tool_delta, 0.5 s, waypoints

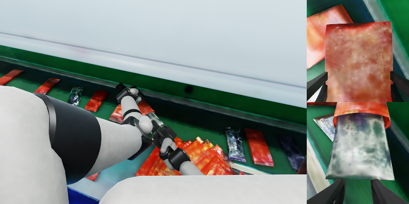R 27 647 427, -28 51 82, 74 -43 52, 35. L -108 617 602, 0 77 64, 74 -43 52, 78. Base. Camera 720, 0 72 70, 100 0 0

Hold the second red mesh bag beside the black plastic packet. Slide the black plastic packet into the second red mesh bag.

R532499532501505500501 L500500500500500501460 B500500500
